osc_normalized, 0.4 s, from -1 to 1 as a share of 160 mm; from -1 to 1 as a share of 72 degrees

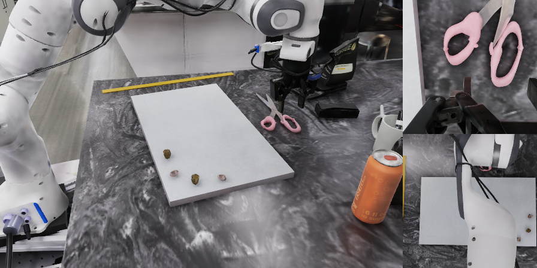R 728 -78 74, 2 -2 -100, 100 0 2, 63. Camera 192 -803 553, 28 78 -55, 94 -34 0

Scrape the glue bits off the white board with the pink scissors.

[0.022, -0.004, -0.005, 0.000, 0.003, -0.008, -0.45]
